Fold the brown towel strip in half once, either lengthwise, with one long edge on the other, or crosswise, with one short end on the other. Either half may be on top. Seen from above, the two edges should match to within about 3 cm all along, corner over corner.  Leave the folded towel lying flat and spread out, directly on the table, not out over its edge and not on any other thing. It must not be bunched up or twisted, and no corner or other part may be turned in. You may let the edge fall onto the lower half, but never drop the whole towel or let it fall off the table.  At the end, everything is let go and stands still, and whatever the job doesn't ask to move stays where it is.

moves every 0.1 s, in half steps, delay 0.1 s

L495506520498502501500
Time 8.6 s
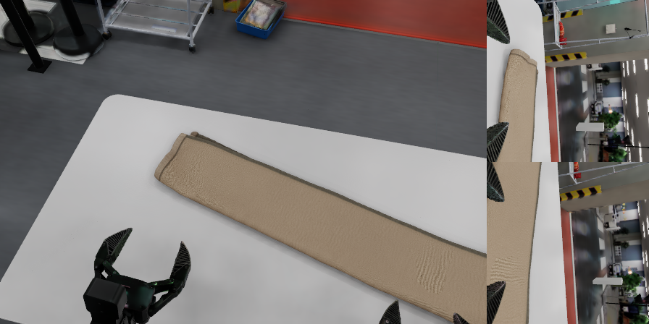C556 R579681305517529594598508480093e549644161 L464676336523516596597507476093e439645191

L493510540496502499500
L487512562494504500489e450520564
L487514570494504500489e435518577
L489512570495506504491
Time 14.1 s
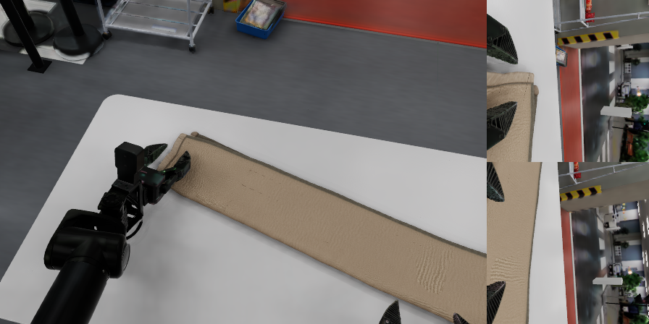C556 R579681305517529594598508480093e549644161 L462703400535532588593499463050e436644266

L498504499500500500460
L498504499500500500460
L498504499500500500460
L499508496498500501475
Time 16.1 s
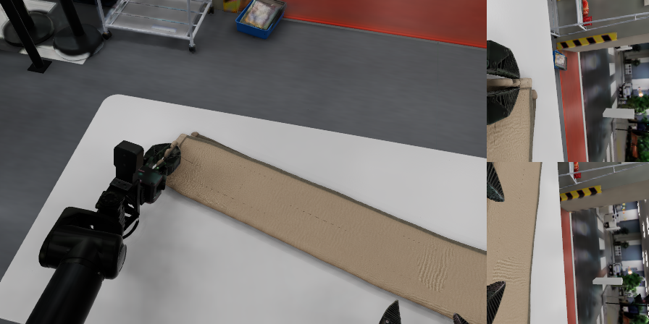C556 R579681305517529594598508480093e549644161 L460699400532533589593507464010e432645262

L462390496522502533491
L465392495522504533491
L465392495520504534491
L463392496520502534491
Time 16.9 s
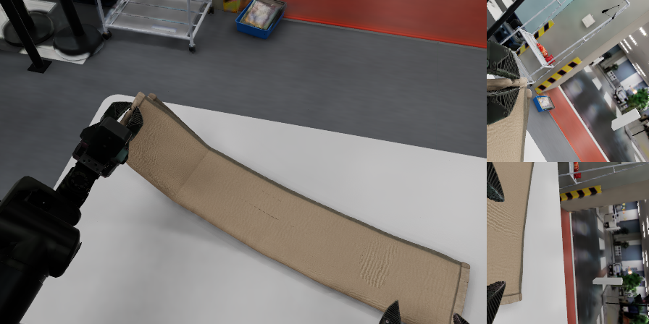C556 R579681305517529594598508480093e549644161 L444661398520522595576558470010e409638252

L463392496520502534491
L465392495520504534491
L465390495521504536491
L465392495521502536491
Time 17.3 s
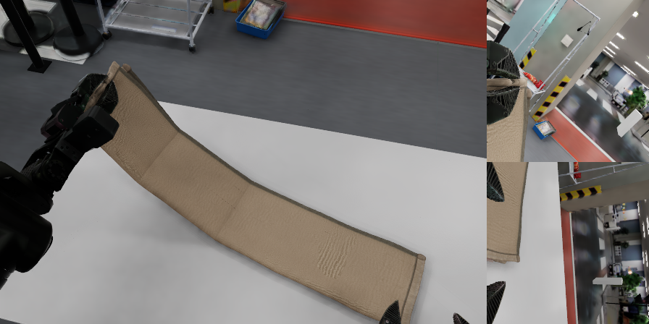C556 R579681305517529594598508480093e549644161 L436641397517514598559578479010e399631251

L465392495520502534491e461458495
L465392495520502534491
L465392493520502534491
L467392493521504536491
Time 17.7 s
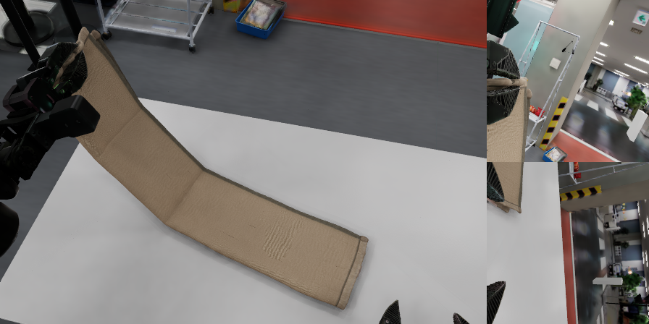C556 R579681305517529594598508480093e549644161 L428622396515505599537592490010e392622250

L476414495517504529491
L482434497512502519491
L497464497505502511491
L503480497
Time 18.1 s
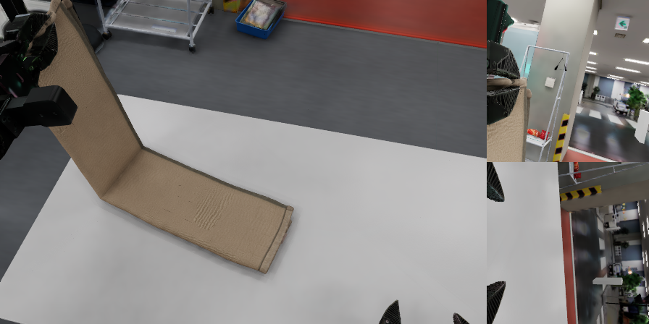C556 R579681305517529594598508480093e549644161 L422608396515499599521598498010e386614249

L508490498
L508490500
L508490500
L506490500
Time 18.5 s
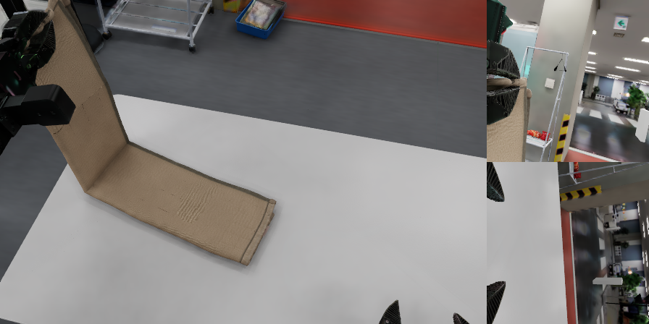C556 R579681305517529594598508480093e549644161 L422607395516499599520598498010e386613249

L506490498
L504492499
hold
hold
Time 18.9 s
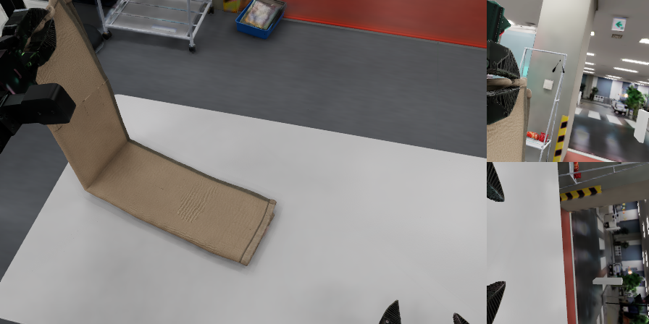C556 R579681305517529594598508480093e549644161 L423606395516498599519598499010e386613249

hold
L518504489504498507491
L537508475508494512491
L560516462509494516491
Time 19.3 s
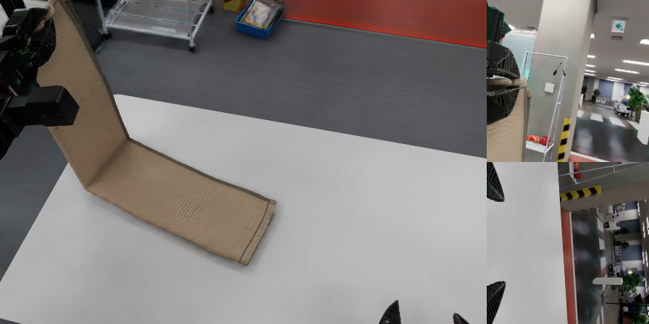C556 R579681305517529594598508480093e549644161 L424605394514496599516599502010e386613249

L567520458511496518491
L571522457512496519491
L544520473505496511491
L547522476502498508491
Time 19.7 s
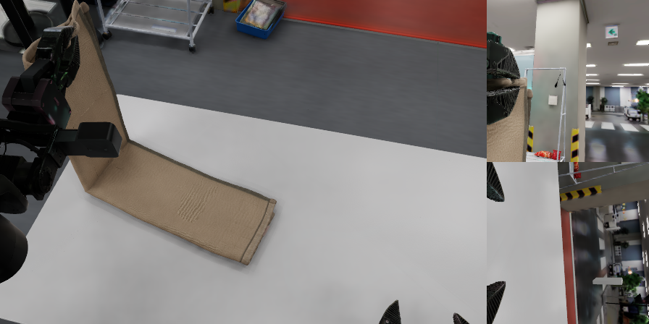C556 R579681305517529594598508480093e549644161 L435608387511490599502599510010e387615249

L551522473506496513491
L569534466506498515491
L549528475504500507491
L548532478501502504491
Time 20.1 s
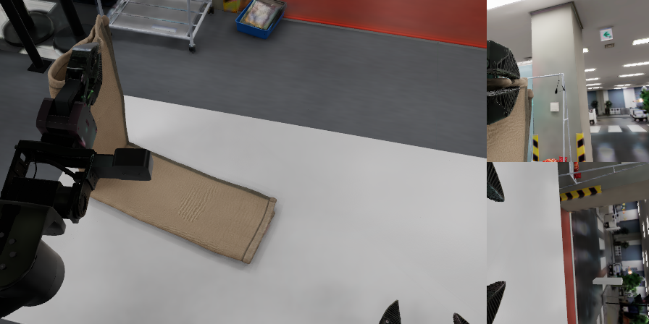C556 R579681305517529594598508480093e549644161 L445611381510486598492599515010e390619251

L547538476502500508491
L561550472502500508491
L543542482
L543542482499500504491
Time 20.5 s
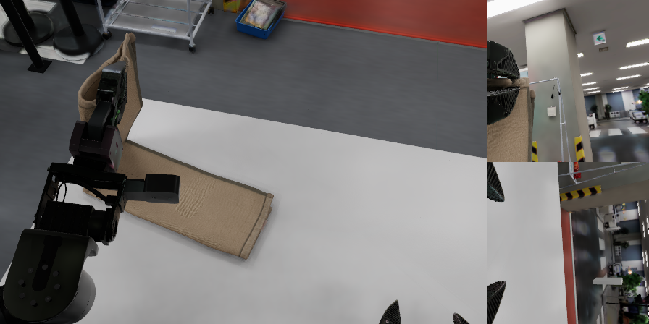C556 R579681305517529594598508480093e549644161 L455617376511483598487597518010e395625252

L546540479503500510491
L557556475502500508491
L537540485
L535544486499500504491
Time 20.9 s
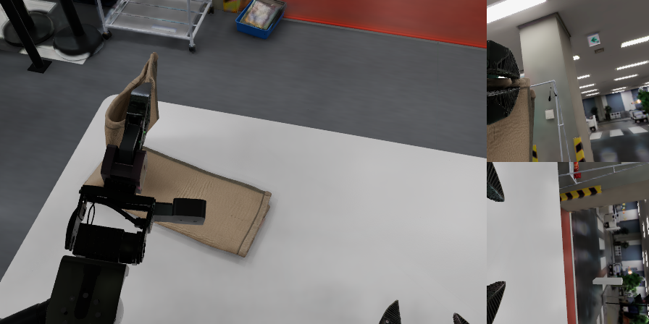C556 R579681305517529594598508480093e549644161 L464624372512481598482596521010e400631252

L537546483502500506491
L548564478500500506491
L533546484
L530548487501500502491
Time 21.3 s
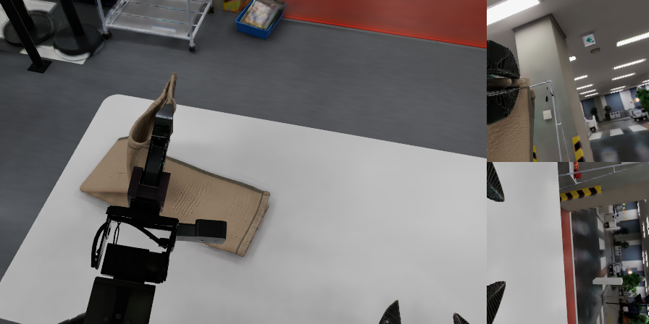C556 R579681305517529594598508480093e549644161 L471633369513481597478595522010e407637251

L532552487503500503491
L539568483500500506491
L527548486
L529546485501500504491e536526481
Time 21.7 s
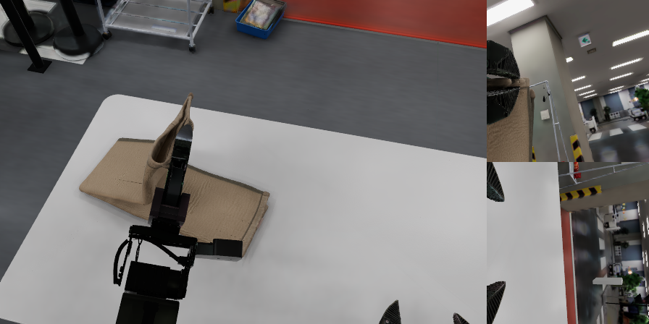C556 R579681305517529594598508480093e549644161 L478643366514480597474594523010e413642249

L535552484e546530480
L540572480499500504491
L529548485
L531542485498500499491
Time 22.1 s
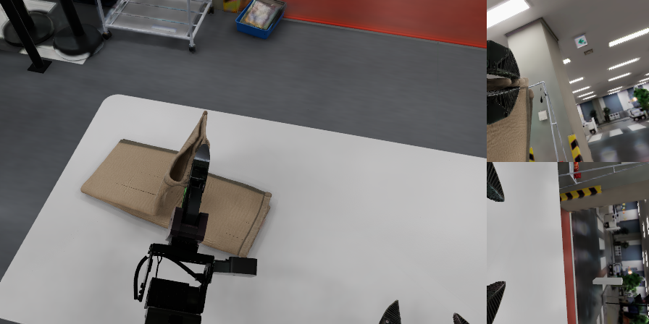C556 R579681305517529594598508480093e549644161 L484653363514479597472593525010e421647246

L541544482496502493491
L552558477491504490491
L537542483492502494491
L534544482491502492491
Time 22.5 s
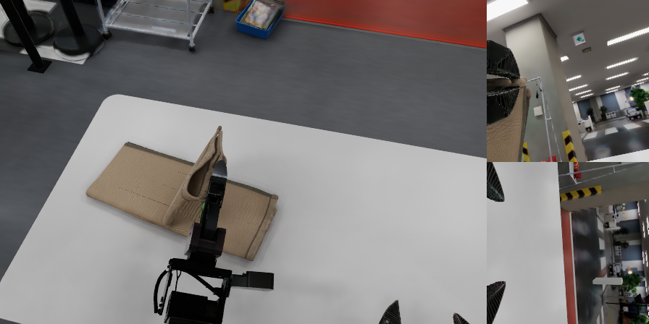C556 R579681305517529594598508480093e549644161 L492661360515480597476594523010e428650244

L540554478490504488491
L549566475486504487491
L530550483490502493490
L529550483488502487490
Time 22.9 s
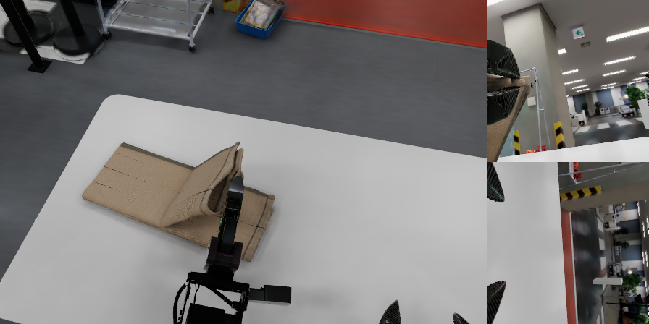C556 R579681305517529594598508480093e549644161 L500669356516484597483597519011e434653242

L532558482484502482490
L536560481482502480490
L521538488488502487490
L514532490491502490490
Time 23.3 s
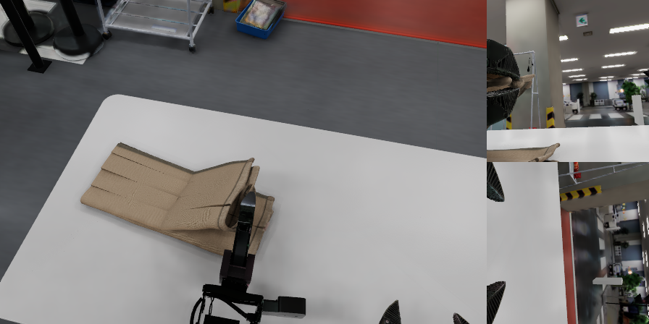C556 R579681305517529594598508480093e549644161 L506678354517491598494599510012e440654239

L514534492491502490490
L516534489491500490490
L512528492491500492490
L510526493492500494490e501498510
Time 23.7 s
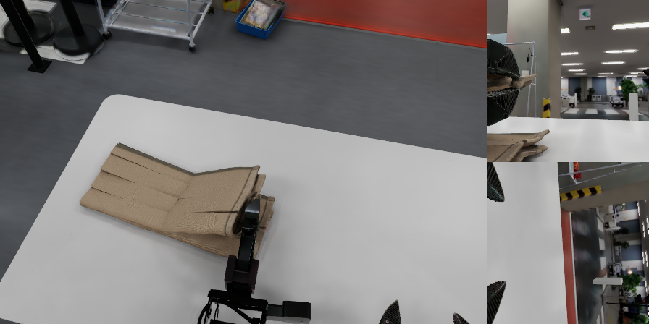C556 R579681305517529594598508480093e549644161 L508683352517495598500600505012e442655238

L509520493495500495490e498498513
L511514495497502497490
L509516495496502495490
L509518495495502495490
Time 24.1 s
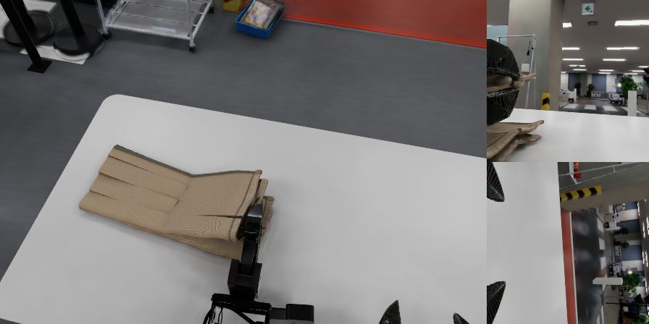C556 R579681305517529594598508480093e549644161 L510687352518497598504600502012e442654239

L509516495495500495490
L507512494
L503508495e498498507
L501506496e496498507
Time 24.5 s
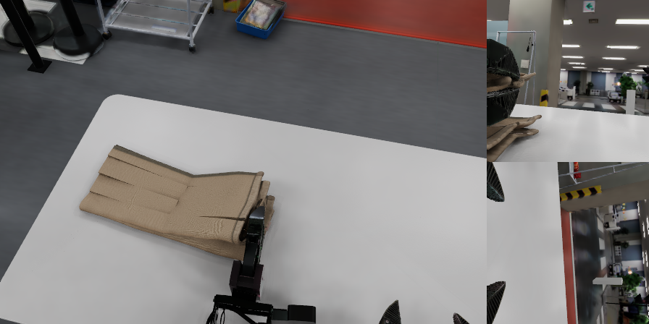C556 R579681305517529594598508480093e549644161 L511688351518499598506600500012e443655239

hold
hold
L502502499500500500519
L502502499500500500519
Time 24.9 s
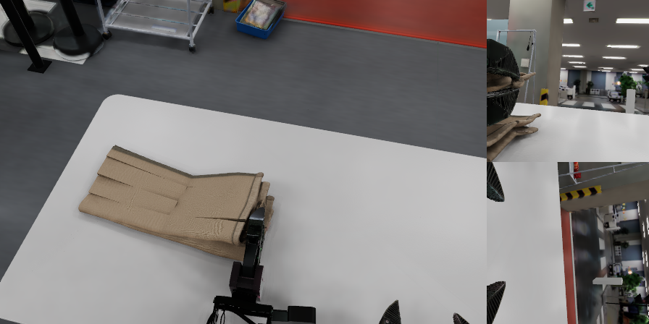C556 R579681305517529594598508480093e549644161 L511689351518499598506600500013e442654240

L502502499500500500515
L502498499500500500506
hold
hold
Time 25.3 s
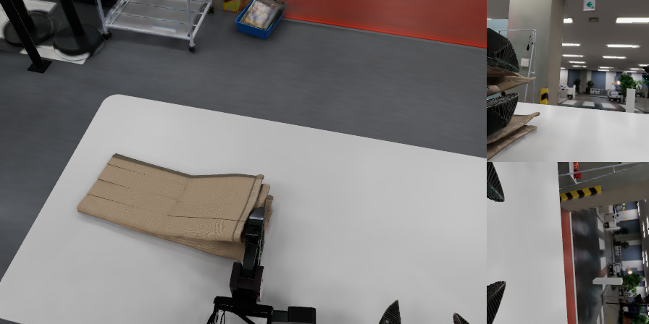C556 R579681305517529594598508480093e549644161 L511689351518499598506600500029e442654240

hold
hold
L517496493
L533494484
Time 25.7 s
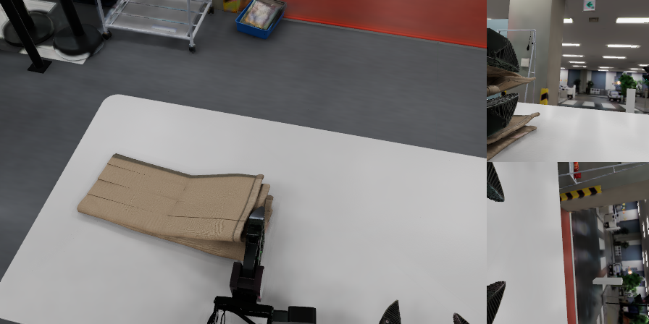C556 R579681305517529594598508480093e549644161 L511689351518499598506600500029e443654240

L548482478498502492507
L548472478494502487507
L538460481490500478505
L529458483486500473500e496500501
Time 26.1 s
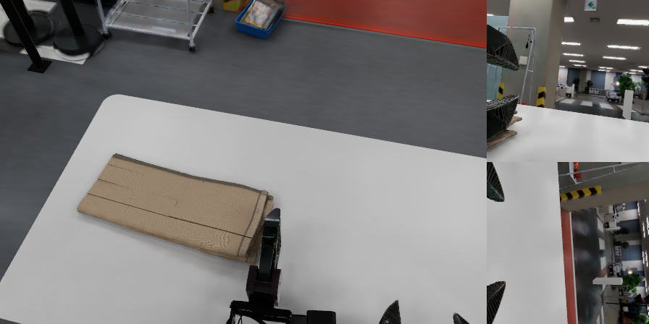C556 R579681305517529594598508480093e549644161 L519684347518500598512599497034e446655239

L519456488488500472500e491498505
L521448492490500474500
L513470494493500483500
L503490497496500495500
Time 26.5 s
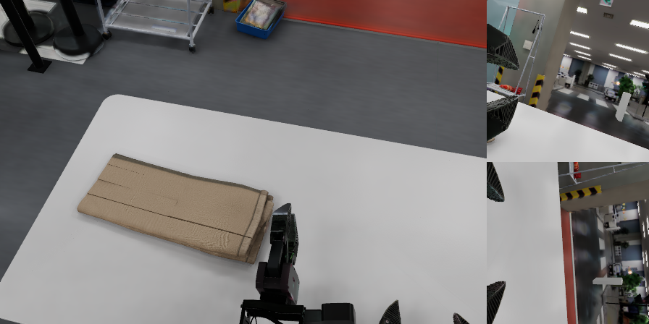C556 R579681305517529594598508480093e549644161 L524676345519505598530595490035e446655238

L498506499
hold
hold
hold
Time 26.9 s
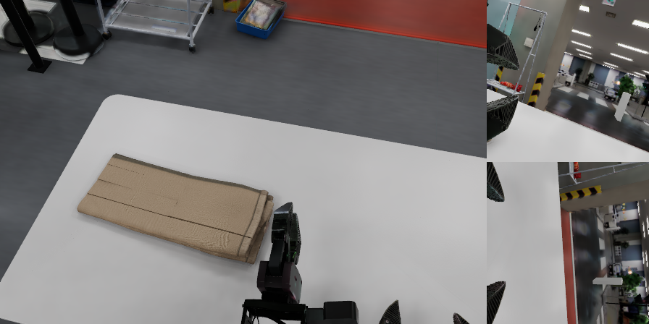C556 R579681305517529594598508480093e549644161 L524675345519506598531594488035e446655238

hold
hold
hold
hold
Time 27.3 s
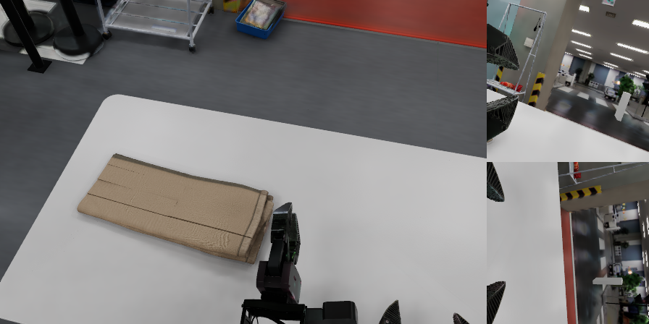C556 R579681305517529594598508480093e549644161 L524675345519506598531594488035e446655238

hold
hold
hold
hold
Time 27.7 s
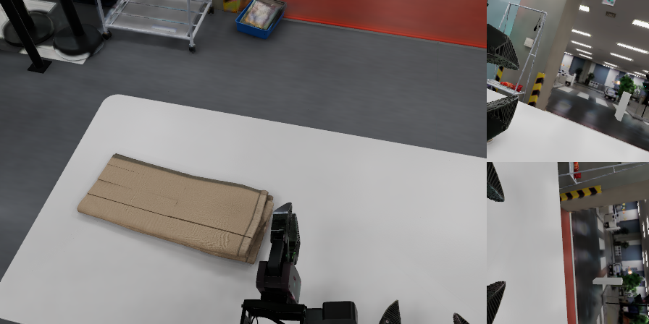C556 R579681305517529594598508480093e549644161 L524675345519506598531594488035e446655238

hold
hold
hold
hold
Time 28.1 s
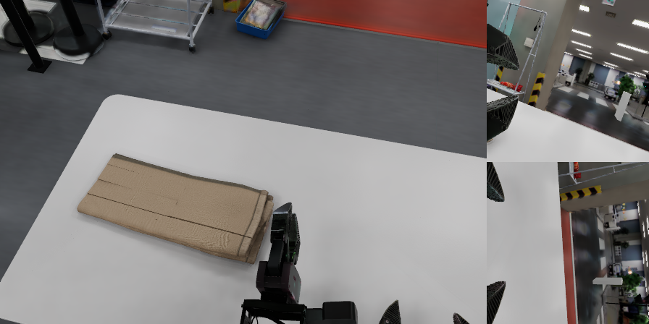C556 R579681305517529594598508480093e549644161 L524675345519506598531594488035e446655238

done
